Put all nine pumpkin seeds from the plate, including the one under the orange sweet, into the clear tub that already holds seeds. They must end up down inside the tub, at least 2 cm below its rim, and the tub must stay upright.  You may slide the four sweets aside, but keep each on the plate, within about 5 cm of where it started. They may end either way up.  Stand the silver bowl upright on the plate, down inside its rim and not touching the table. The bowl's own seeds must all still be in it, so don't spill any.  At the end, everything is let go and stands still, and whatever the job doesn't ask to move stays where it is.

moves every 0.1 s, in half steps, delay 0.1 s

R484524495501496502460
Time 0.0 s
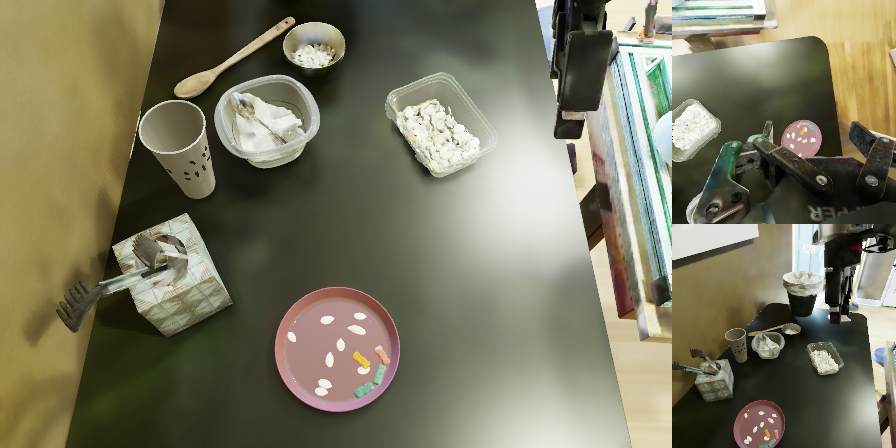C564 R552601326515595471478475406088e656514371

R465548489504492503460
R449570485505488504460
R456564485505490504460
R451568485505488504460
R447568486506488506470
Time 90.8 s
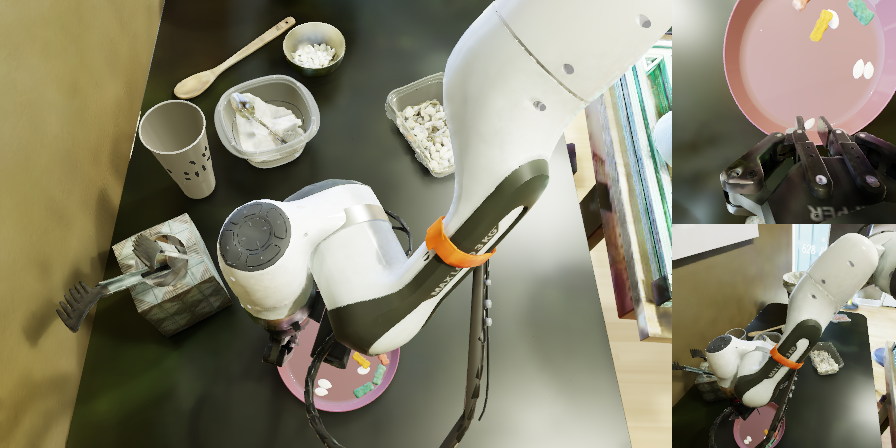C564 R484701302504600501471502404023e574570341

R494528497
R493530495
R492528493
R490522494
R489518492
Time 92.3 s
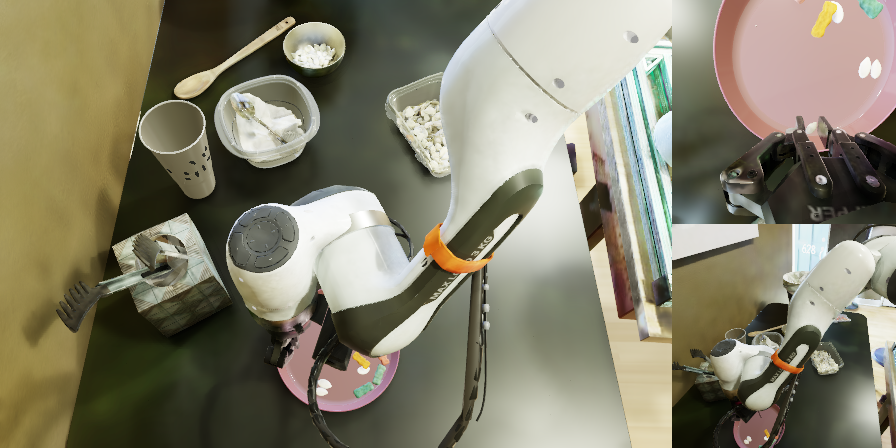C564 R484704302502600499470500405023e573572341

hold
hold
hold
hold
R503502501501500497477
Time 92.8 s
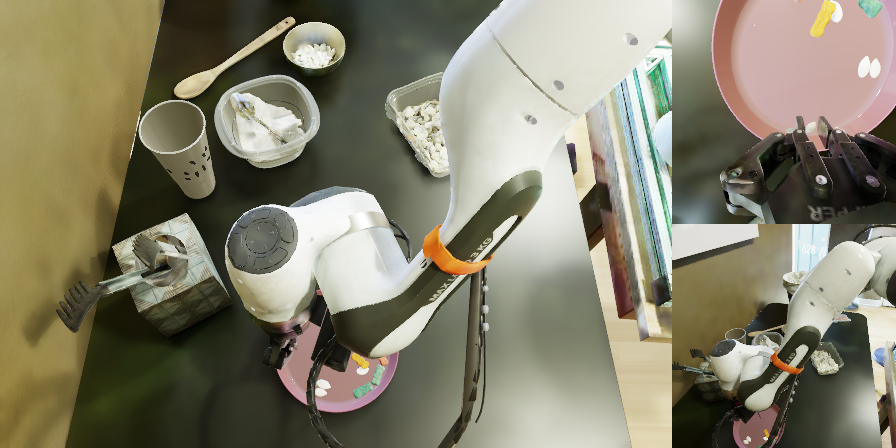C564 R483704302501600499470500405023e573572340

R503502501501500497477
R504502503501500497481
R504502500501500497490
R504502500500500500490
R504502500500500500490
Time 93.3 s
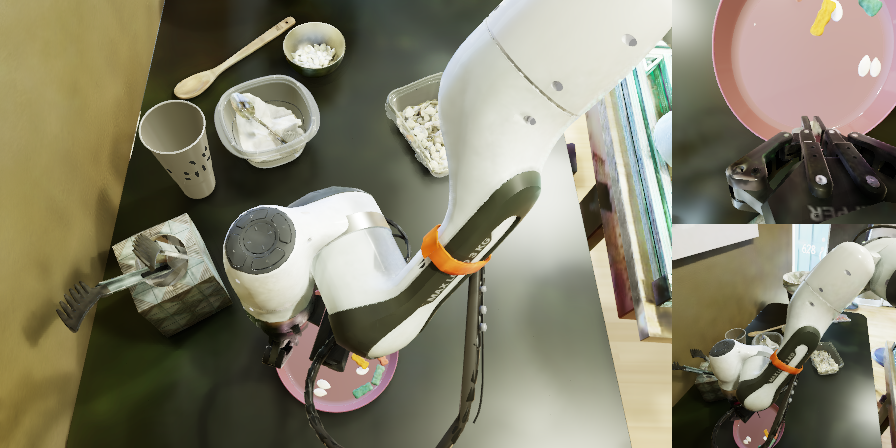C564 R483704302502600500469500405010e574571341

R504502500
R504502500
R504502500
R504502500
R504502500
R504502500
R504502500
R504502500
R504502500
R515458515
R525414530
R544404551500494500490
R553394569500488500490
R562400582498484501490
R553420569498488501490
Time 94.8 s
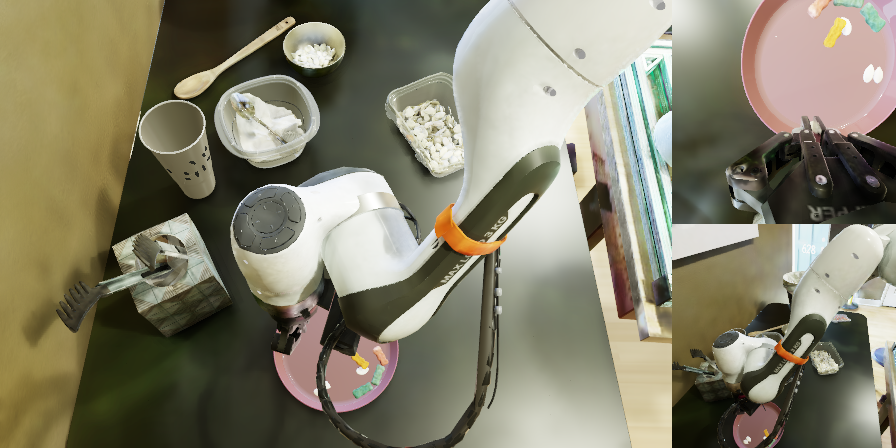C564 R488697308502600501473501404010e576563343

R558434573498486501490
R560446574499484503490
R566450580497482504490
R555452568497484504490
R556450570497484504490
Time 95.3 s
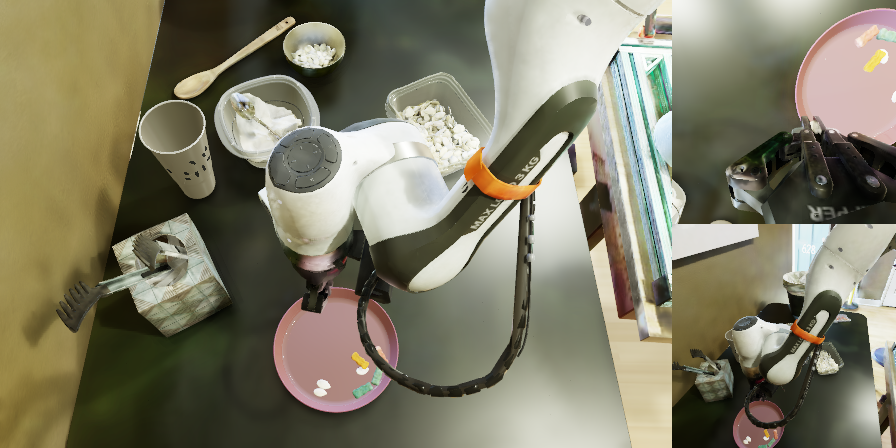C564 R497693321503600501481501402010e580551349

R557446572497482504490
R561446576497480504490
R551448561498482505490
R553448565498482505490
R554448566498480505490
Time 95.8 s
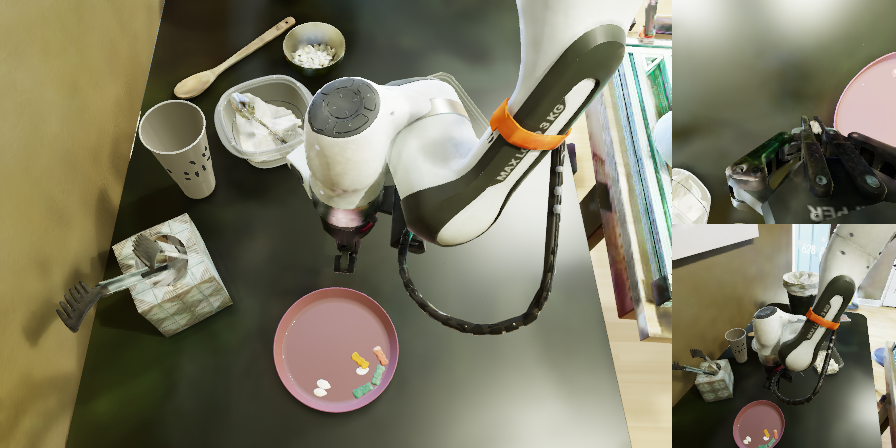C564 R506690333504600500489501401010e585543355

R559448575498478505490
R548450563498482505490
R549450565498482505490
R551448566498480505490
R555448573499478507490
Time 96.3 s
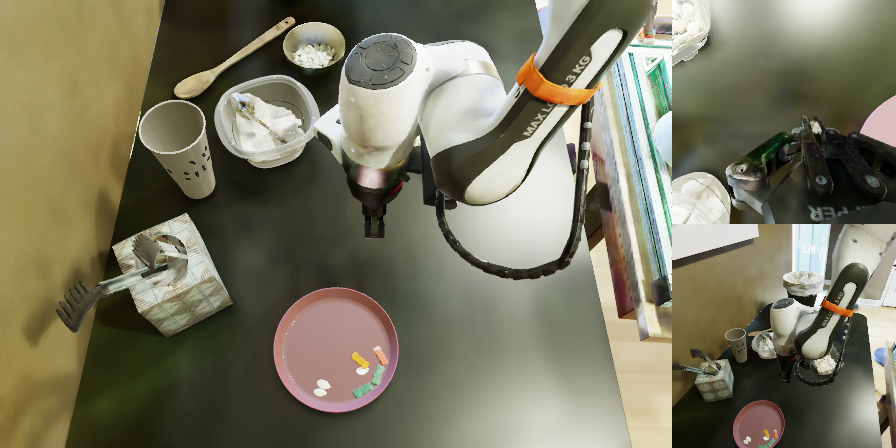C564 R516688344504600500499500400010e589536361

R547452561501480506490
R548452563501480506490
R549452565499480507490
R552452572499478507490
R542454561499482507490
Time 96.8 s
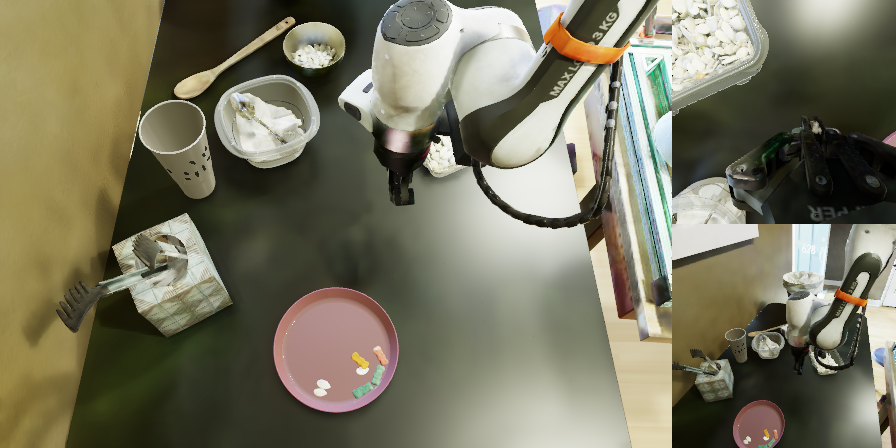C564 R525686357504600500509500400010e595531366

R544454565499480507490
R547456566499480507490
R552458572499478507490
R541460560499482507490
R543462563501480506490
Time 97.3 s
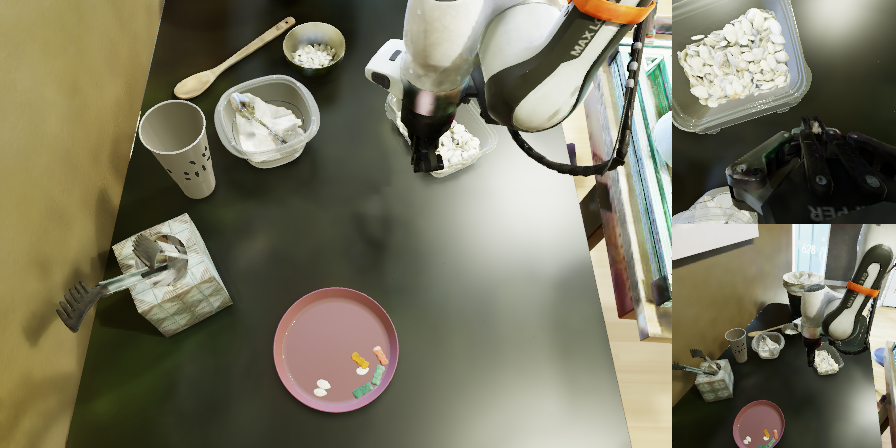C564 R535684369504600499518499402010e600527372

R544462565502480508490
R550464571500478509490
R539464561500482509490
R540476565502480508490
R539488563502480508490
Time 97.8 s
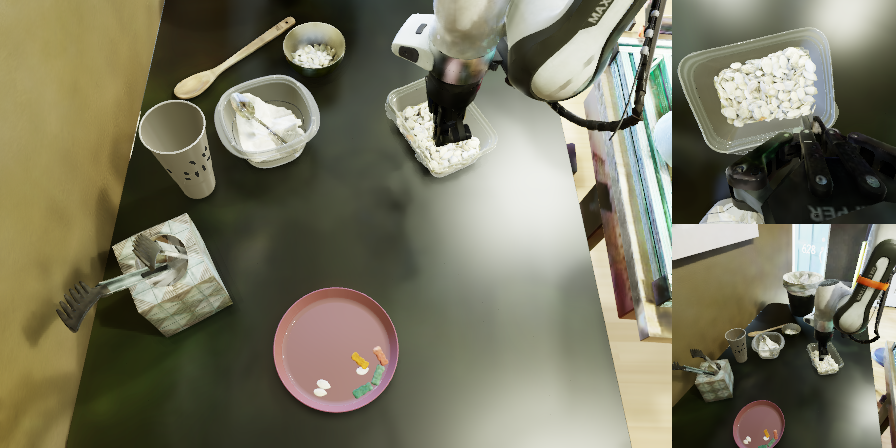C564 R544683380504600499527498404010e605524376

R540498565502478508490
R531498554501482506490
R517510541501482506490
R503520526501484506490
R492528515501484506490
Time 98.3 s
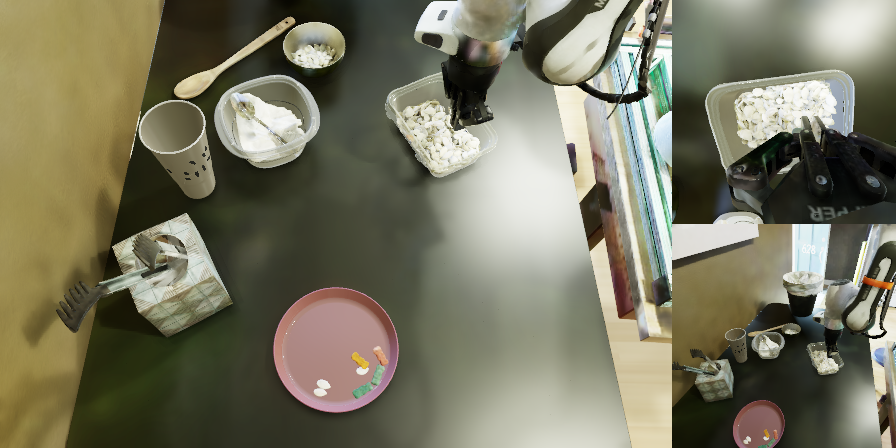C564 R552687389503600499535498406010e605524380

R490530510501486506490
R487526509501488506490
R482520509501490506490
R481514510501490506490
R477510512501490506490
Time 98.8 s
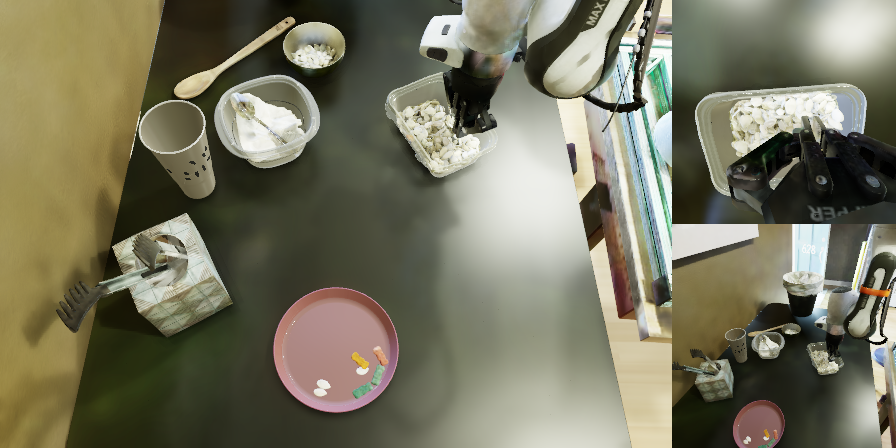C564 R554693389503600500539498408010e599528382

R475508513501490506490
R474508514501492506490
R474504514501492506490
R475498513501494506490
R474494512501494506490
